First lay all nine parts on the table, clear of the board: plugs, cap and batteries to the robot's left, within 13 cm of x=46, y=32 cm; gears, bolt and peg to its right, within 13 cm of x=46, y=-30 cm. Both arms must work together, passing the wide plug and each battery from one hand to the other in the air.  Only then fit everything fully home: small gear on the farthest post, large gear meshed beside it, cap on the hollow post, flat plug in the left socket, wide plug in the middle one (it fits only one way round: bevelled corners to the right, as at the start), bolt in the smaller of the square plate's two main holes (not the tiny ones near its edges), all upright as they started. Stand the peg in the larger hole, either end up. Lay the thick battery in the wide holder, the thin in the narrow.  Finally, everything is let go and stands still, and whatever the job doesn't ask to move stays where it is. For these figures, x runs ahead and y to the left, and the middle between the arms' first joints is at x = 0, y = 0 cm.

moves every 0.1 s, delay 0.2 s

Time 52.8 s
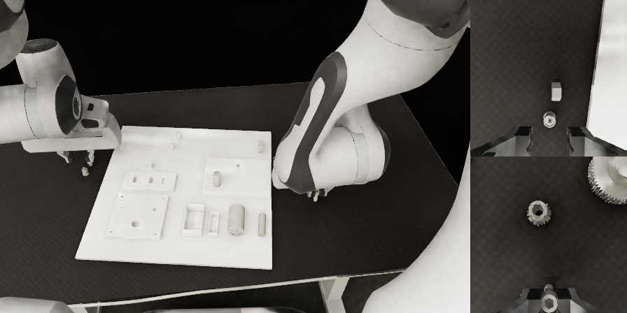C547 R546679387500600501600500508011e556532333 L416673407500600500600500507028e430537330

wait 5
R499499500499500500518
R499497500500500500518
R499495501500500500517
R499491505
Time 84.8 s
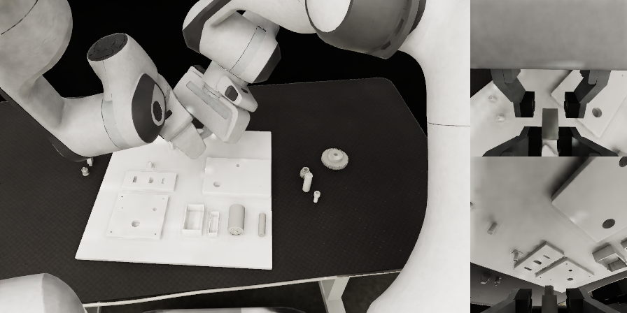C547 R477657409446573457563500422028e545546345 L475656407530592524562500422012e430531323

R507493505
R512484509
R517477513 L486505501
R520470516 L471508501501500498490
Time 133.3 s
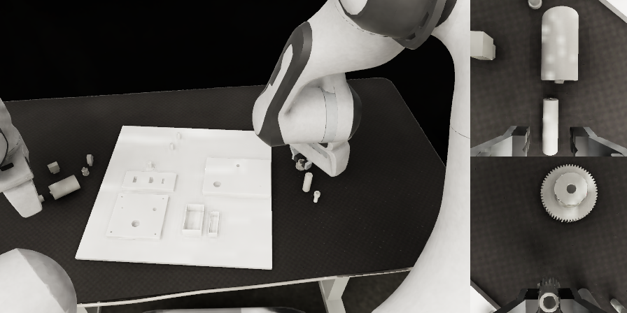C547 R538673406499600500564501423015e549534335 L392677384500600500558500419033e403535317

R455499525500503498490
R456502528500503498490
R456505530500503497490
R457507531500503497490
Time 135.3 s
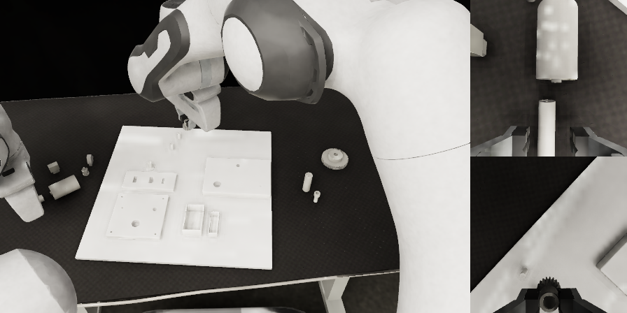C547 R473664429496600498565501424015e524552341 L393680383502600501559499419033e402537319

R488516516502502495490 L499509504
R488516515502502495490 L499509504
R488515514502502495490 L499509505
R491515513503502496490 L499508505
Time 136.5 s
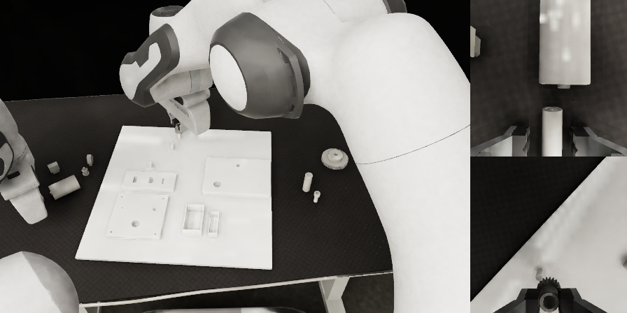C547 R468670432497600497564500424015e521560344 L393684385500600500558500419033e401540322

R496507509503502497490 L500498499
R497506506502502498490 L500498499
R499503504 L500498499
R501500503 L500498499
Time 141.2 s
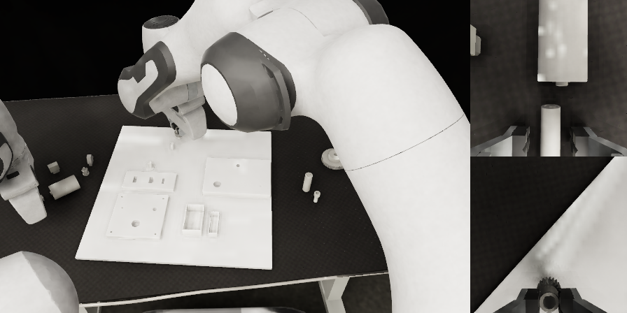C547 R467676434502600502563500422015e518565345 L392683384500600500558500419033e402539321

hold
hold
hold
hold
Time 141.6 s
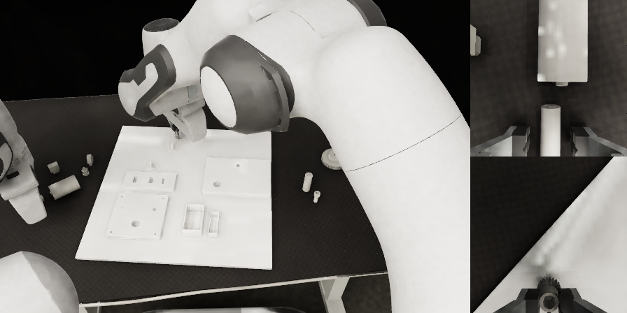C547 R467677434502600502563500422015e518566345 L392683384500600500558500419033e402539321

R500501500 L500500500500500500467
R500504500 L500500500500500500467
R500505500 L500500500500500500482
R500505500 L500500500500500500487
R500504500 L500500500500500500487
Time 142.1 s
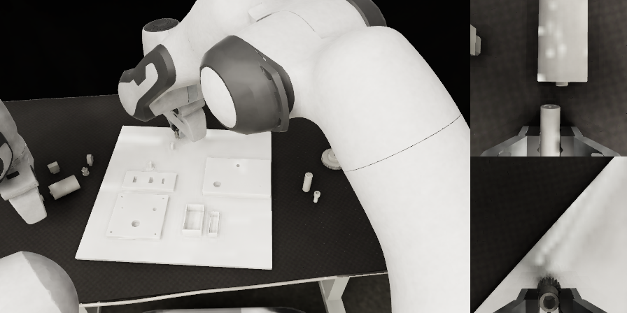C547 R467677434502600502563500422015e518566345 L392683384500600500558500419014e402539321

R500503500 L500500500500500500487
L500486500
L500473500
L506460498500498500490
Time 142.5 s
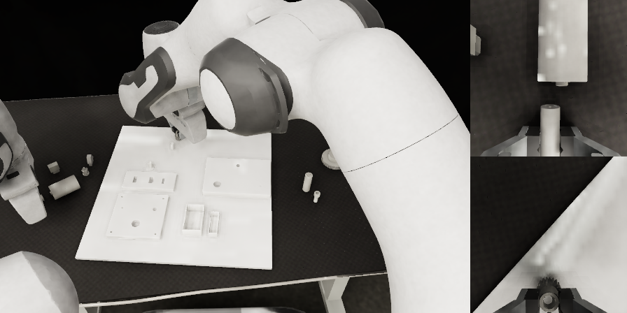C547 R467678434502600501563500422015e518567345 L393683384500600500558500419014e402539321

L512451495499497501490
L516451492498496501490
R500500500500500501514 L528464488497494501490
R500499500500500501513 L538479486497491500490
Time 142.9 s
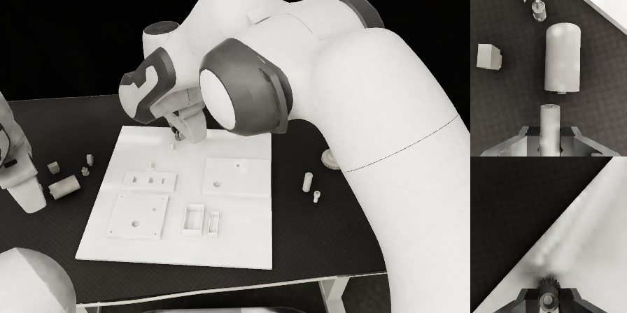C547 R467678434502600501563500422015e518567345 L394674386501600503560502420014e404534316

R500498500500500501513 L546491485498488499490
R500498499 L537497489498490499490
R500497499 L538498492499490499490
R500495499 L540498494500489500490
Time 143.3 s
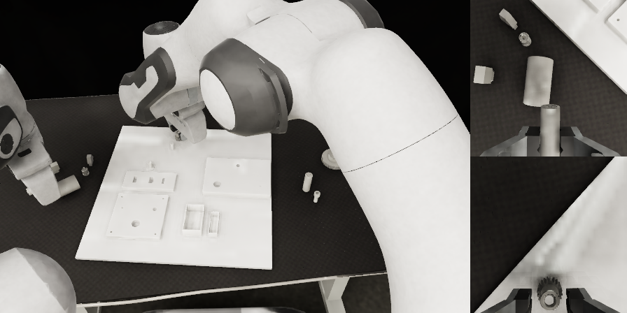C547 R467678434502600502563500422028e518567345 L406668382500600501567501425014e412528312

R500494499 L545498494500487500490
R501494499 L535497495500490500490
R507489497 L535496495500489501490
R513484496 L535496495500488501490
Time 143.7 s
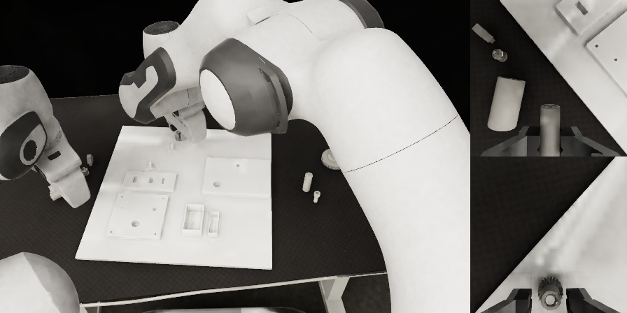C547 R467678435502600502563500422028e518567345 L416669381501600500573499432014e416527313

R518479494 L540496494500487501490
R517480492 L531496495500490501490
R529484487 L533496495501490501490
R539489483 L534496494501488501490
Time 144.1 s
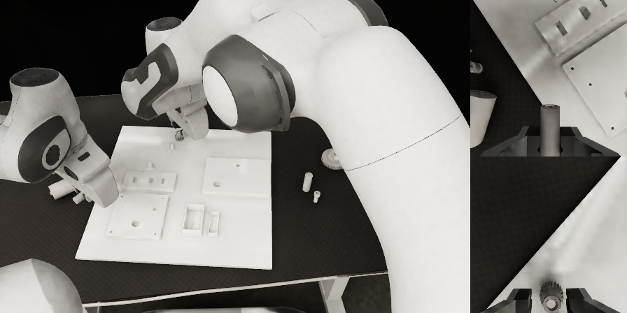C547 R469676436501600503562501421028e520565345 L430669379501600499580499440014e421526314

R550493481 L540497493501487500490
R544493482498497500500 L532497494500490500490
R546492481498497500507 L534497495500490501490
R546492480498497500507 L535497495501488501490
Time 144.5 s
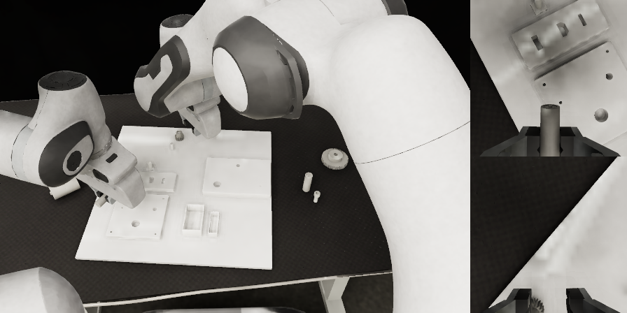C547 R479675435502600503561501421028e523560345 L441670377501600500586499448014e426526315

R550492478499497500506 L540497495501487501490
R541492480499497501500 L533497496501490501490
R543492479499497501505 L534497496501490501490
R545492479499497501505 L535497496501489501490
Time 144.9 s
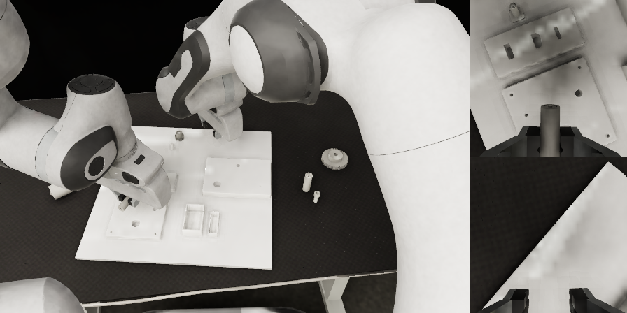C547 R489675433502600502561501421033e527556345 L450670376501600500590499457014e431526316

R550492478498497501500 L539497495501487500490
R541492480498497501500 L532497497500490500490
R543492480498498501505 L534498497500490500490
R544492479499498501505 L536498497500489500490
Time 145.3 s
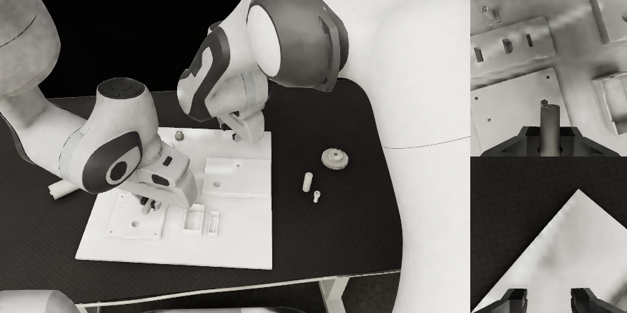C547 R503676431502600502561500421036e532551344 L463670373500600500594500467014e436526317

R548492478 L541499498500487501490
R540492479 L534499500500489501490
R542492479499498502506 L537500501500489501490
R544492479499498502506 L539501502500488500490
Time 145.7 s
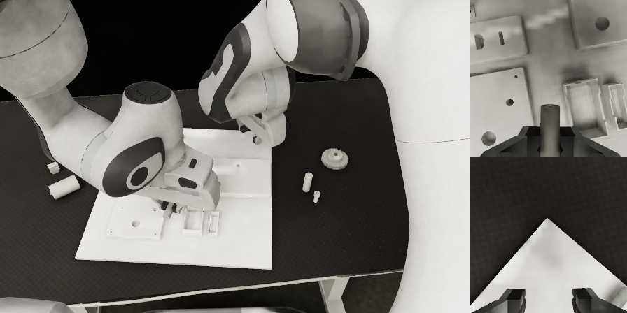C547 R513676429502600502561500421038e537548344 L472670371500600500597500475014e441526317

R548493478499498502500 L543502502500487500490
R539493480 L535503503499490500490
R541493479499498502505 L529509503499492501490
R542493479499498502505 L523515504498493501490
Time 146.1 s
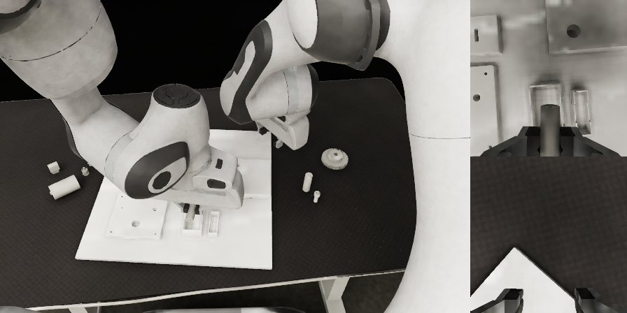C547 R525676427502600502562500421042e541545344 L483669369501600502599500485014e446526316

R546493478 L521520505498493501490
R538493479 L517520506498495501490
R540493479499499502506 L513520507498496500490
R540493479499499502506 L509519508
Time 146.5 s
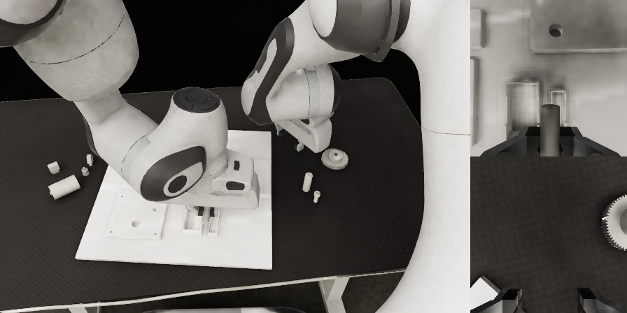C547 R537676425502600501562500422045e546543343 L489670368500600502600500491014e449527316

R540493479 L506518509
R537493480 L505517509
R532493480 L506514508
R526493481 L506512508
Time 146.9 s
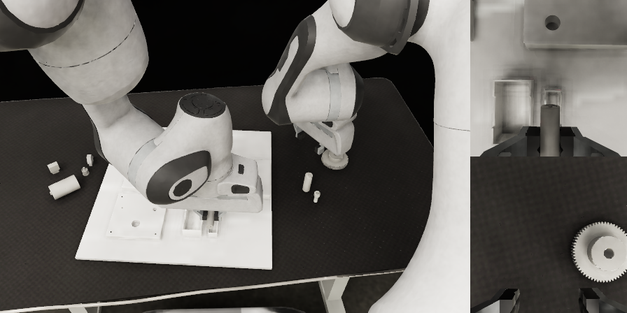C547 R548676423502600501562500421049e551542343 L490673368500600501600500494014e451529319

R521493482 L507510508
R517493483 L506509508
R515493484 L506509508
R513493484 L506509508
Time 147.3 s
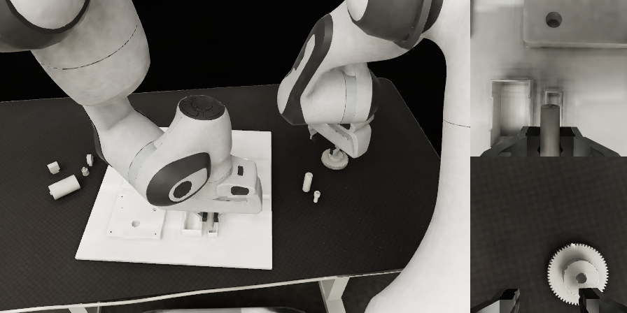C547 R556676421501600501562500421049e555541343 L490674368501600500600499494014e452530320

R513493485 L506508507
R513493485 L505507505
R513493485 L503504502
R511493485
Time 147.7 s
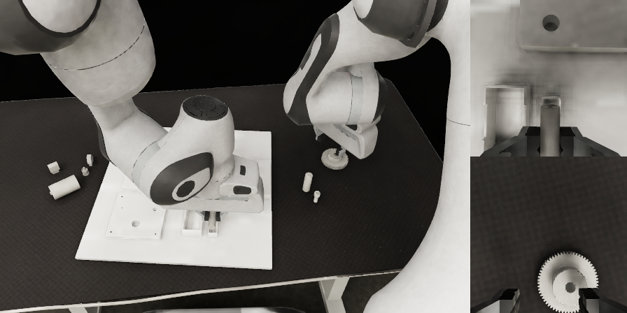C547 R559676421501600501562500421049e556540343 L492676369500600501600500494014e453531322

R508493485
R505493486 L498497500
R503493486 L498497499
R503493486 L499497499
